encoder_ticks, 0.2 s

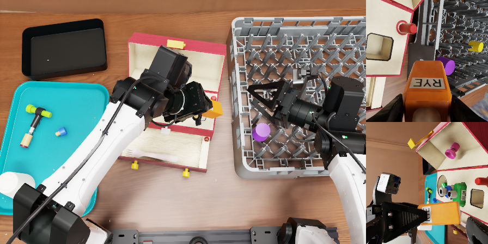R joints -7 69 47 -16 -59 46, 319 -142 258, 52 80 -29, -1 -34 -94, 67. L joints -29 93 81 -47 26 -45, 312 -19 218, 17 -62 -77, 8 -77 64, 37. Camera 32 36 907, 33 -1 -94, -2 -100 1
1973,2829,2578,1872,1373,2577,67,1715,3110,2970,1519,2342,1533,37

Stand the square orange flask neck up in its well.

2035,2865,2645,1700,1654,2201,68,1657,3237,3156,1343,2115,1697,31
